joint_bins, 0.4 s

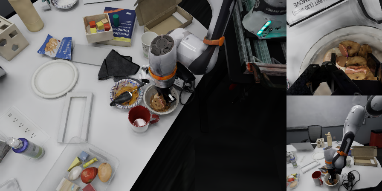R joints 24 46 15 -114 -14 154 11, 412 371 27, -13 0 -99, -58 81 8, 57. Camera 479 749 785, 3 -45 -89, -100 -9 1

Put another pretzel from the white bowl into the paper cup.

117 131 137 128 130 128 123 165
